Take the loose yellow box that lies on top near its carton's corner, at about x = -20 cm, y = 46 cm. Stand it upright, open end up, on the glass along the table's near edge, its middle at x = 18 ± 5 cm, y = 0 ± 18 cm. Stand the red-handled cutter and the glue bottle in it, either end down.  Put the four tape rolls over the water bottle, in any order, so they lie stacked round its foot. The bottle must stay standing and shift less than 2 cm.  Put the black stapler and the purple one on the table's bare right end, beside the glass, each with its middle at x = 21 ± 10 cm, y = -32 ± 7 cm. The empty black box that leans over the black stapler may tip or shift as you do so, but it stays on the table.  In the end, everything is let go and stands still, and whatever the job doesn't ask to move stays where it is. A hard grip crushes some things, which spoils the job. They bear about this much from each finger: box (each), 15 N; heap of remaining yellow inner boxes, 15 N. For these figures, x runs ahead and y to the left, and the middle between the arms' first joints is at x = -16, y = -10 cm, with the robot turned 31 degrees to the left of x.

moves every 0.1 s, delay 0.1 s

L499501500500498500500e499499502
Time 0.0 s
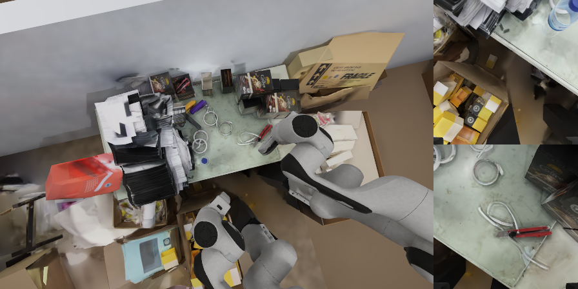C584 R559706281498600501568501573079e647623202 L492710201504600499566498575078e574623124

L495503498500493498500e498498506
L490507496501485496500e494495513
L482512493502476494500e489491521
L474518489502467491500e482488531
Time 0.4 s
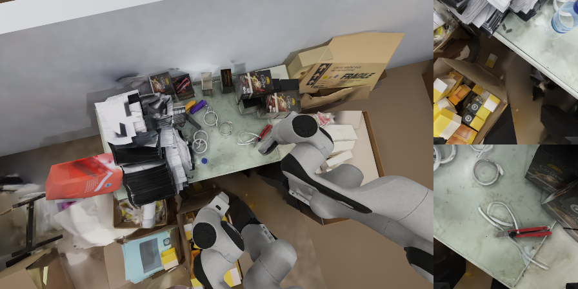C584 R559706281498600501568501573079e647623202 L491711200506600500558496581078e573622126

L466524486502458489500e473485538
L459530482501450487500e463483544
L453535477501442485500e453483546
L449540471501436482500e443485546
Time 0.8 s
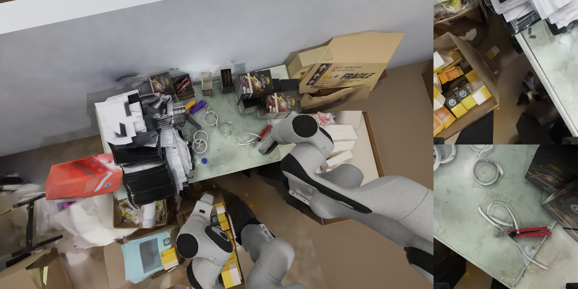C584 R559706281498600501568501573079e647623202 L481717194515599508514489598078e568619134

L446545464500431480500e434488542
L444550456500426479500e426492537
L444555447499422477500e419497528
L447559439499420475500e414503518
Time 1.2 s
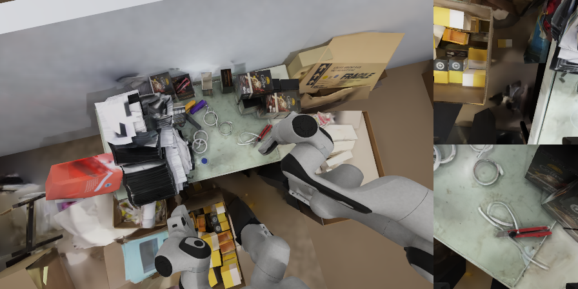C584 R559706281498600501568501573079e647623202 L467729181521595524443492581078e553617144

L452563431499418473500e411509507
L458567425499417472500e411515496
L466570419500417470500e413521485
L475572416500419469500e417527475
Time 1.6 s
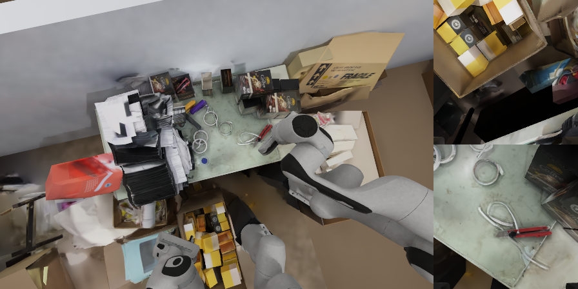C584 R559706281498600501568501573079e647623202 L455746158517589542401514510078e532619144

L484573416502421469500e424531464
L493573419503424470500e432535456
L501571424504427470500e441538451
L509569430505432471500e451539449
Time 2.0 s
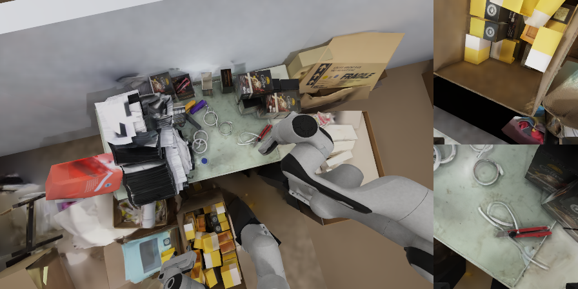C584 R559706281498600501568501573079e647623202 L453765131503585553432541439078e514626135

L514564437505438473500e460539449
L517559445505444476500e469538451
L518553455505451479500e476535455
L516545465505459482500e482531461
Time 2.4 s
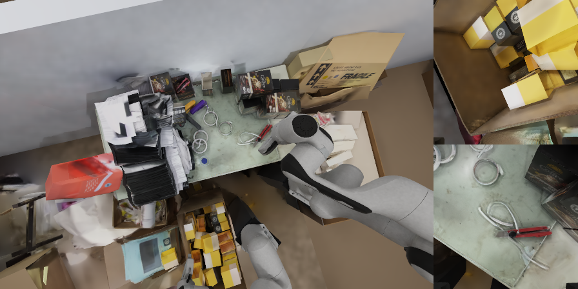C584 R559706281498600501568501573079e647623202 L459779114493583555483554417078e505634123

L512536475504469486500e487526469
L506526484503479490500e491519478
L500517492502487494500e493513487
L497510498501493497500
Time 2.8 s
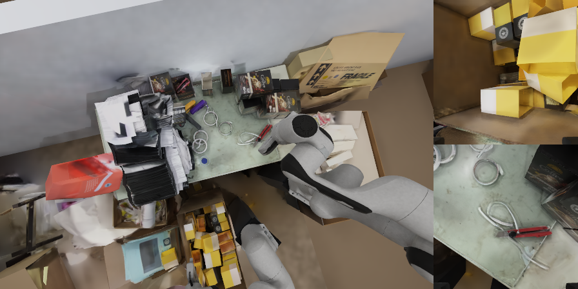C584 R559706281498600501568501573079e647623202 L464789105487582556517557420078e502640115

L496507500500496498500
L497506501500497499500
L498506501
L498506500
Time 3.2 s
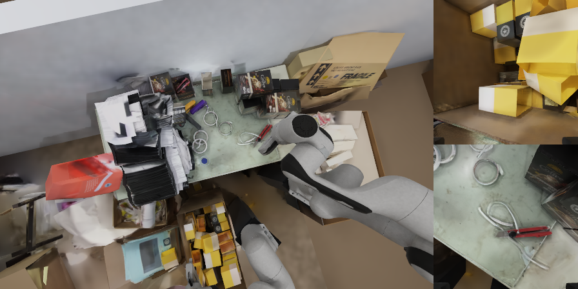C584 R559706281498600501568501573079e647623202 L464789105486582556519557420078e502641114

L499506500
L499505499
L500503499
hold
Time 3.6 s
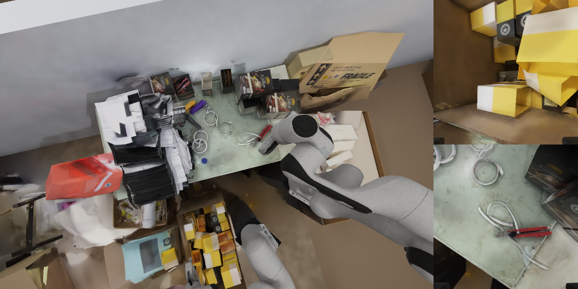C584 R559706281498600501568501573079e647623202 L463790105486582555520557420078e501642113

hold
hold
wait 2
R493510503
R487521505501501501500
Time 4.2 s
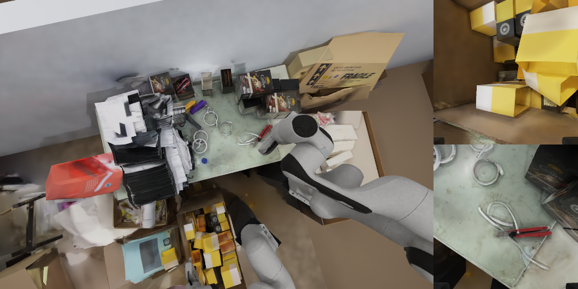C584 R559706281498600501568501573079e646623203 L463791105486582555521557421078e501642113

R479533508501502501500
R475544508501503501500
R472550508501503501500
R478539505
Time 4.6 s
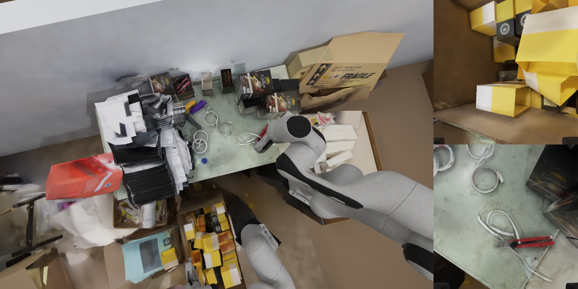C584 R554714284495600504569500573079e640620207 L463791105486582555521557421078e501642113

R478539504499503500500
R476539505500503501500
R472542507500504502500
R477535505500503501500
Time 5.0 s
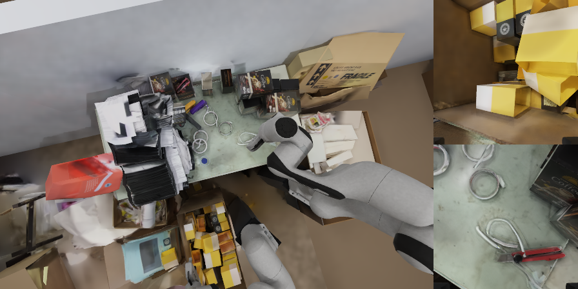C584 R548724286494600506570500571079e631617215 L463791105486582555521557421078e501642113

R476538505499503501500
R473539507500503501500
R470542509500504502500
R475535507500503501500
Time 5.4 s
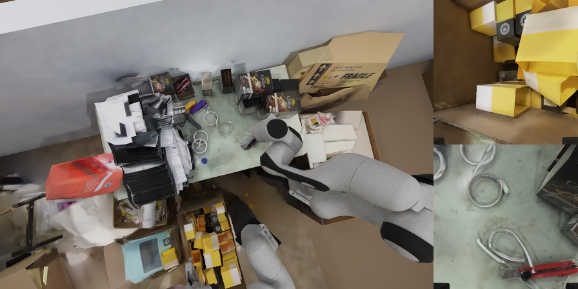C584 R542734288492599507572501570079e621616223 L463791105486582555521557421078e501642113

R474538508500503500500
R472540510501503501500
R470544511502503501500
R476537509
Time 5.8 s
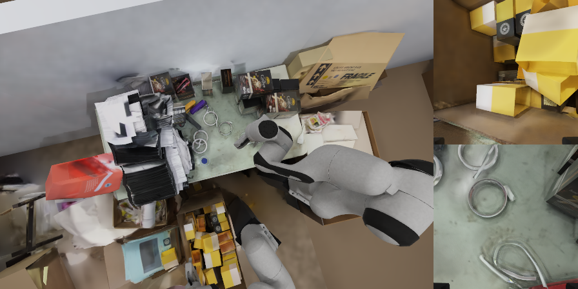C584 R536743290490599509574501568079e610618232 L463791105485582555520557420078e501642113

R476539509500502500500
R476537510500502501500
R476535510501502501500
R478534509
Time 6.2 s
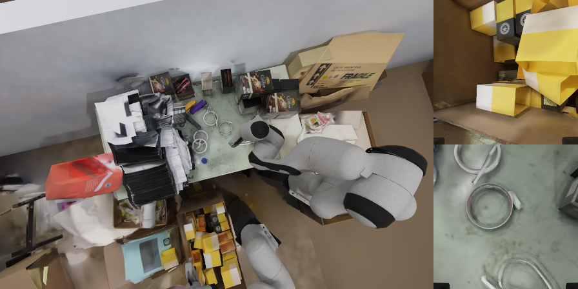C584 R531751292490599509575501567079e602620240 L463791105485582555520557420078e501642113

R482529507501502500500
R485525507
R487521506
R488518505501501501500
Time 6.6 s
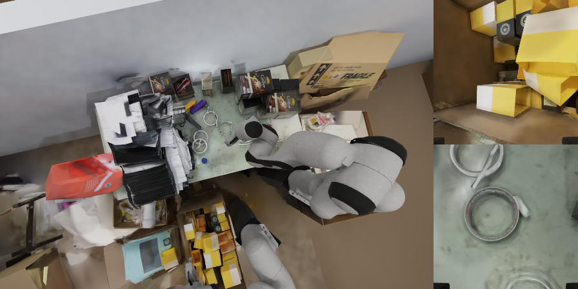C584 R527758294490599510576501565079e594624246 L464790105486582555521557421078e501642113

R489516504
R491515504
R491515503
R492515503501501500500
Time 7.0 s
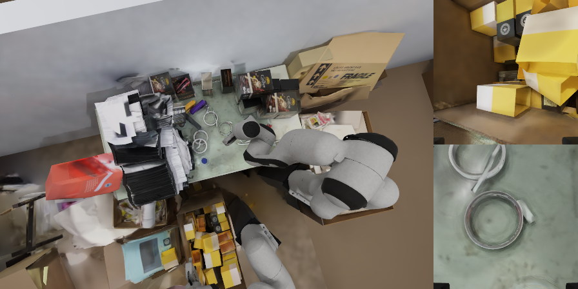C584 R525761295489599510576502565079e591626248 L464790105486582555521557421078e501642113

R493513503
R494511502
R495508502
R496507501
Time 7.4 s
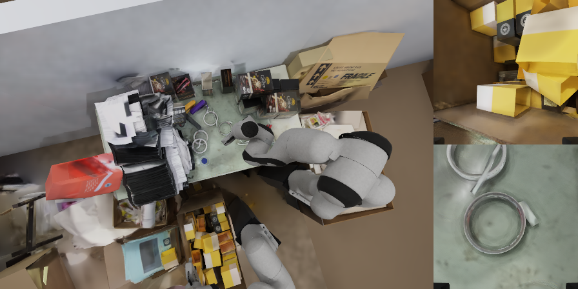C584 R523763295489599511576502565079e589627249 L464790105486582555521557421078e501642113

R497506501
R498506501
R498506501
R498504501
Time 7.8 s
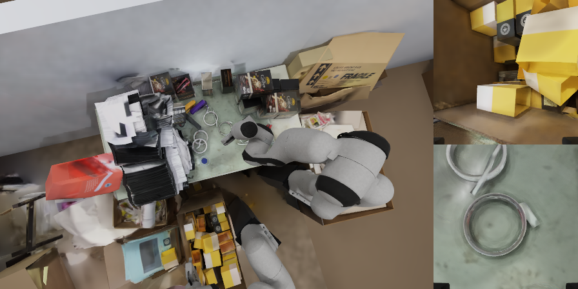C584 R523764295489599511576501565079e588628250 L463790105486582555520557421078e501642113

R499502500
hold
hold
hold
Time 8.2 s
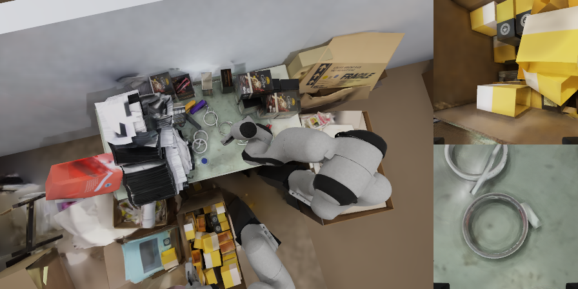C584 R523765296489599511576501564079e587629250 L463790105486582555520557420078e501642113

hold
R500502500
R499504500
R498506500
R497509500500501500500
R497511500
R497511500
R496511500
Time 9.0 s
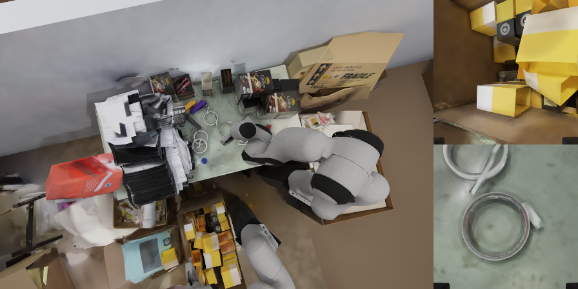C584 R522766295489599512577501564079e586630251 L464790105486582555520557420078e501642113

R496511501
R496510501
R496511501500501500500
R496511501
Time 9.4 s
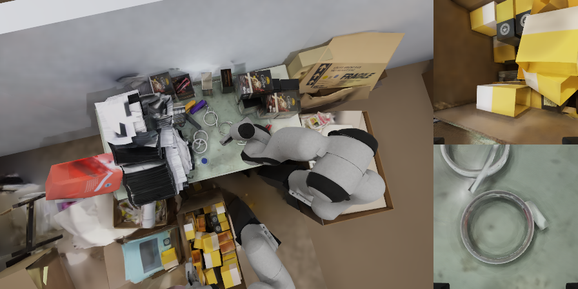C584 R521769295489599512577501564079e583632252 L464790105486582555520557420078e501642113

R496511501
R496511501
R496511501
R496510501
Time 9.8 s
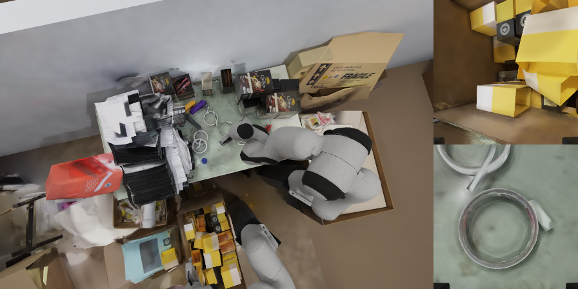C584 R520772296489599512577501563079e581633253 L464790105486582555520557420078e501642113

R496510501500501500500
R496511501
R496510501
R496511501
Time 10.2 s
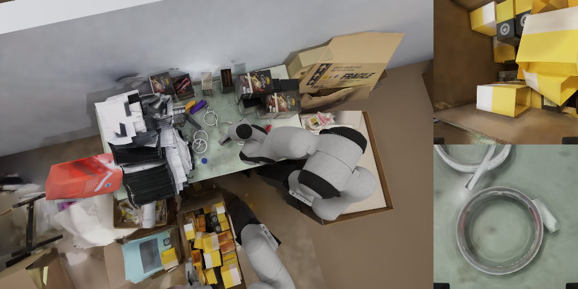C584 R520774296489599512578501563079e579635253 L464790105486582555520557420078e501642113

R496511501
R496510501
R496511501500501500500
R496511501
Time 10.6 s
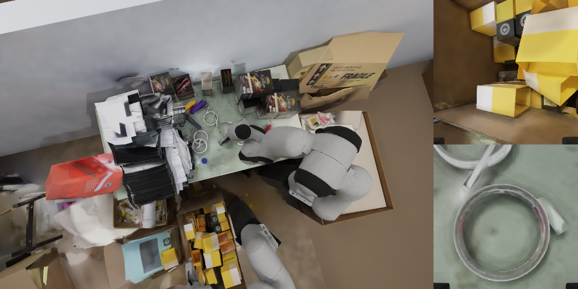C584 R519777296489599512578501563079e577637254 L464790105486582555520557420078e501642113

R496510501
R496509500
R497508501
R497507501
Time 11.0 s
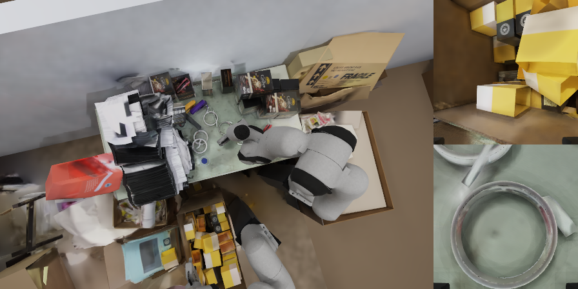C584 R518779296489599512578501562079e575639255 L464790105486582555520557420078e501642113

R498507501
R498507501
R499506500
R499506500
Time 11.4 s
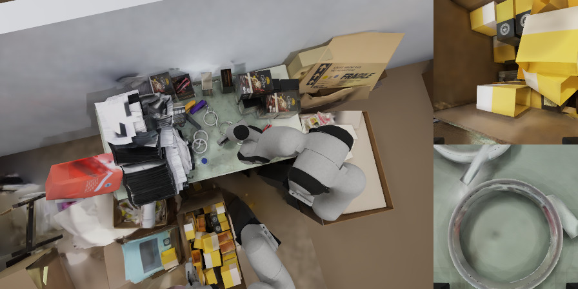C584 R518781296489599512578501562079e574640255 L464790105486582555520557420078e501642113

R499506500
R499506501
R499506501
R499506501
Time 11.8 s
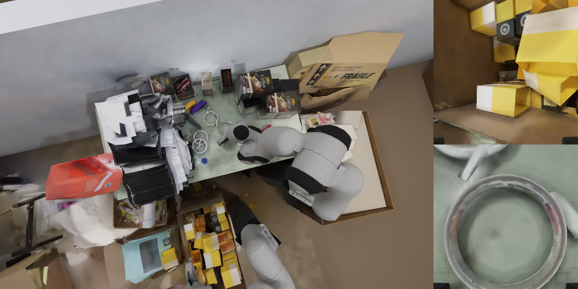C584 R518782296489599512578501562079e573641256 L464790105486582555520557420078e501642113

R499506500
R498506500
R500500500
hold
R501499500
R501498499
R502498499
R502497499
R503496498
R503495498
R503495498
R502494499
R500492500
R498493502
R496494505
R495494506
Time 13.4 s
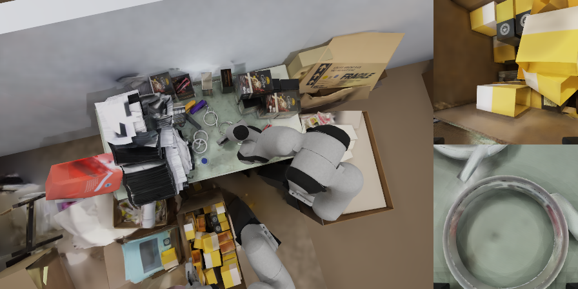C584 R517782296489599512578501562078e573641256 L464790105486582555520557420078e501642113

R495495508
R498497506
R500498504
R502499502
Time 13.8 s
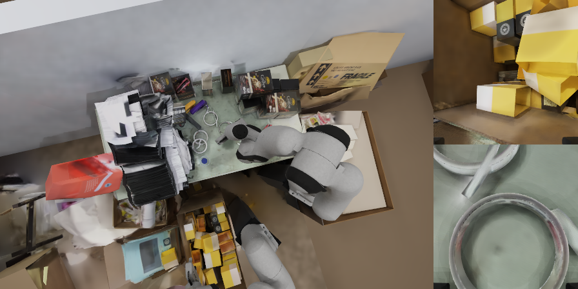C584 R516781298488598513578501562078e573641256 L464790105486582555520557420078e501642113

R502500501
R502500501
R502500501
R501499501499501499495
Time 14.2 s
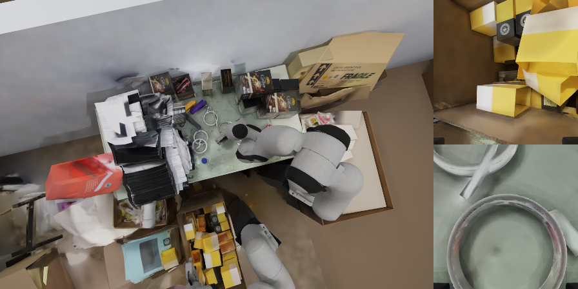C584 R516781298489599513579501562078e573641256 L464790105486582555520557420078e501642113

R500499500499501499495
R500499500499500500495
R500499499499500500495
R500499500500500500495
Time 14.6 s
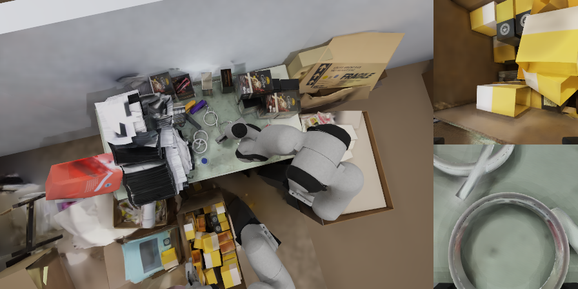C584 R516781298489599512579501562070e573641256 L464790105486582555520557420078e501642113

R500499500500500500495
R500490500500500500495
R500482500500500500495
R500473500500500500509
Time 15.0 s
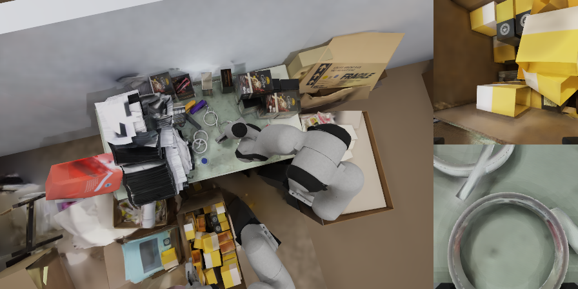C584 R516781299489599512579501561068e574640256 L464790105486582555520557420078e501642113

R501467499
R502472499
R505481497
R507490496
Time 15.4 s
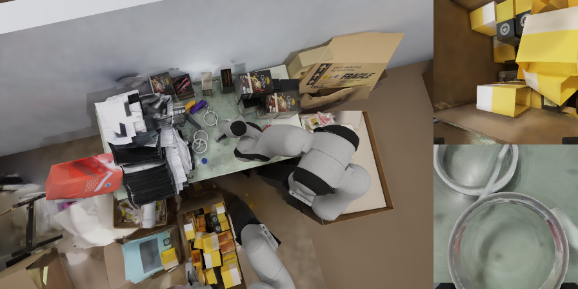C584 R514773300489599512579501561068e577637255 L464790105486582555520557420078e501642113

R508496495
R507497495
R506497496
R505496497
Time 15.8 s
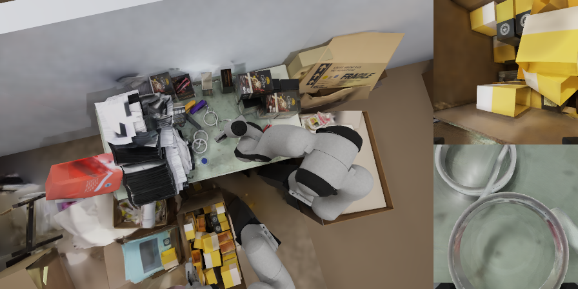C584 R515773299490599512579501561068e578636254 L464790105486582555520557420078e501642113

R503496498
R502497499
R500498499
hold
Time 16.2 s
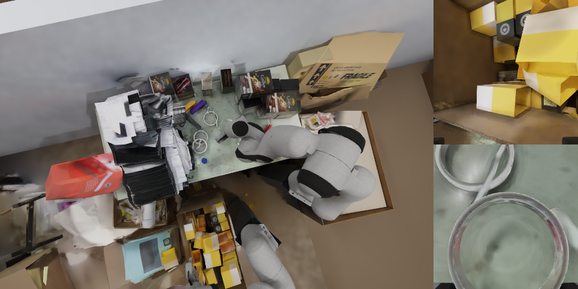C584 R516772298490599512579501561068e579635254 L464790105486582555520557420078e501642113

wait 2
R499502501
R499502501
R499502501
R499501501
R499501501
R499502501
R499502501
hold
R499502501
R500502501
R500502501
R500502501
R497497496500496500500
R494492492500492501500
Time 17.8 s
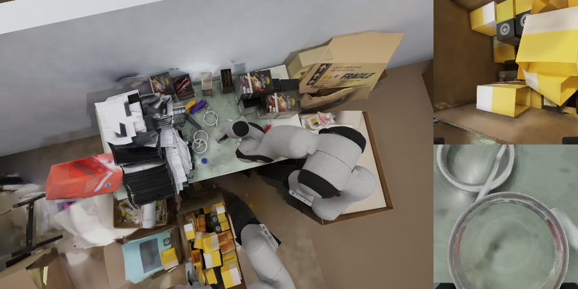C584 R516772298489599512579501562068e579635254 L464790105486582555520557420078e501642113

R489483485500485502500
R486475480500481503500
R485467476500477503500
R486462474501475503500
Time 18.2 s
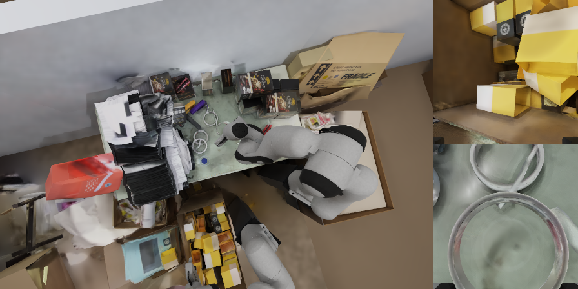C584 R511769294484598509567504575068e582634254 L464790105486582555520557420078e501642113

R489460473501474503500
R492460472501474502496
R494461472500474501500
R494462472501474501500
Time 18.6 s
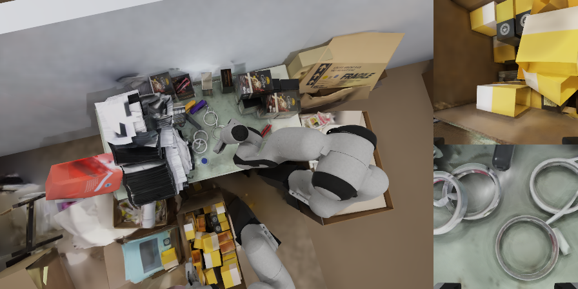C584 R504759286476597504544507589054e587630253 L464790105486582555520557420078e501642113

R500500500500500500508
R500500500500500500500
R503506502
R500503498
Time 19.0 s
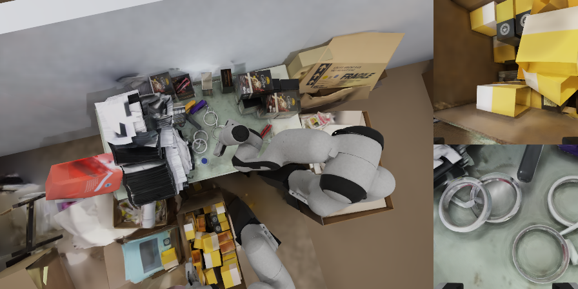C584 R503757284475597502539508592060e589629253 L464790105486582555520557420078e501642113

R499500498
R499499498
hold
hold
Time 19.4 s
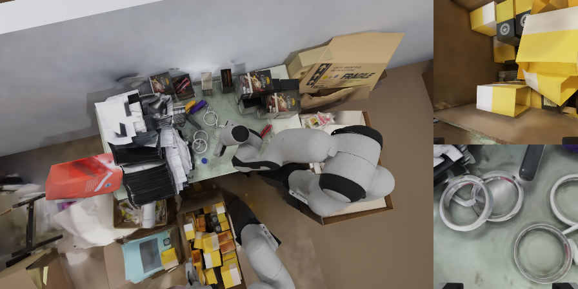C584 R503757284475597502538508592060e589629253 L464790105486582555520557420078e501642113

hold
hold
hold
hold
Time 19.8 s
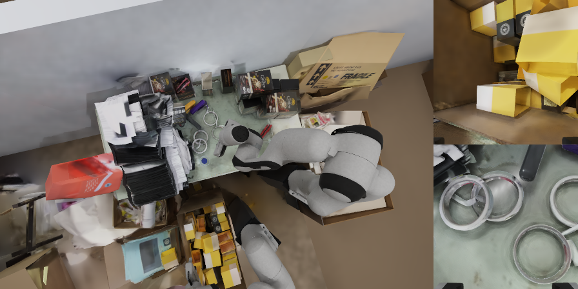C584 R503757284475597502538507592060e589629253 L464790105486582555520557420078e501642113

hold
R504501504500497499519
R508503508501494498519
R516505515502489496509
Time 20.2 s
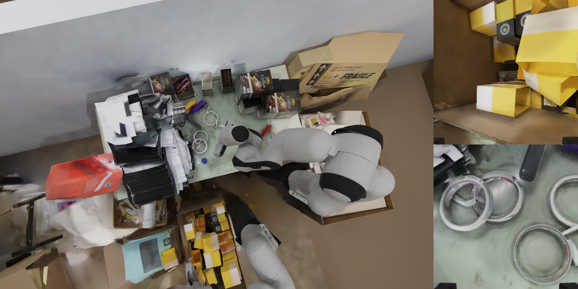C584 R503757284475597502537507593080e590629254 L464790105486582555520557420078e501642113

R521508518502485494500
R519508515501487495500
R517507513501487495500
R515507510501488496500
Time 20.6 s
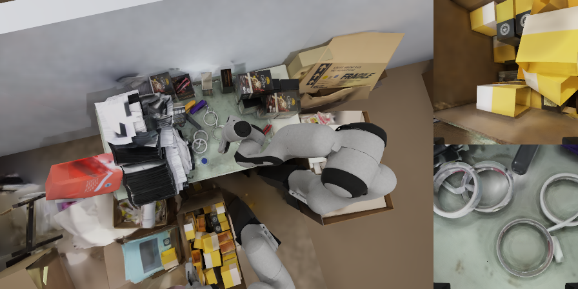C584 R508758290478598502527504596078e592629256 L464790105486582555520557420078e501642113

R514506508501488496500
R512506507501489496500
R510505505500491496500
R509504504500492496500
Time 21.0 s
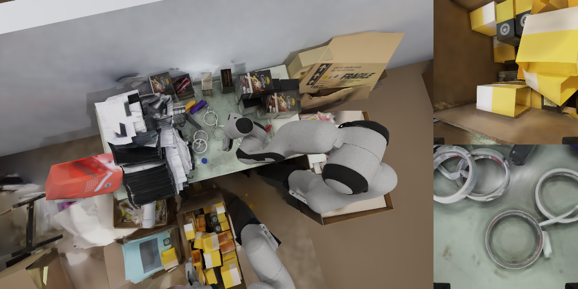C584 R511759292481598502519502598078e593629258 L464790105486582555520557420078e501642113

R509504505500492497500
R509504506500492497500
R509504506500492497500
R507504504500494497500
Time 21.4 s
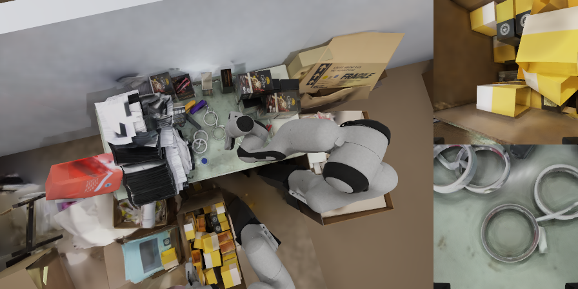C584 R513760294482598501513501599078e594629258 L464790105486582555520557420078e501642113

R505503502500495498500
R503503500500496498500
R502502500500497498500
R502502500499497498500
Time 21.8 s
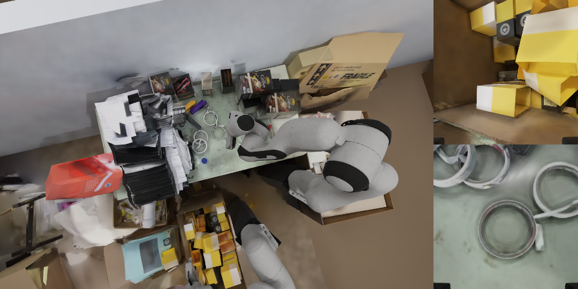C584 R514760295483598501511501599078e594629259 L464790105486582555520557420078e501642113

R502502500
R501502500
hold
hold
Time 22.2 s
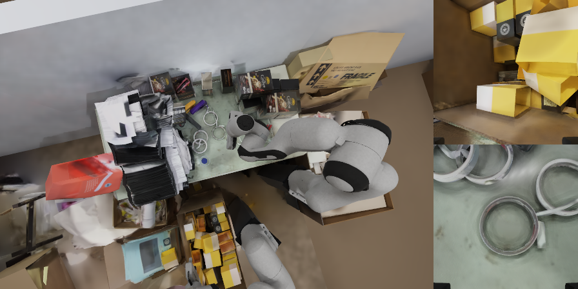C584 R515761294484599501509501600078e594629259 L464790105486582555520557420078e501642113

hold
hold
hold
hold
